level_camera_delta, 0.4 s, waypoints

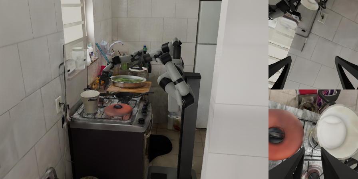R -250 626 1745, -19 89 -42, -98 -22 -1, 33. L -14 380 1549, -91 37 17, -2 38 -93, 89. Camera 832, 0 34 94, 100 0 0

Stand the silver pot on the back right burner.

R491495487499503498502 L500500500500500500501
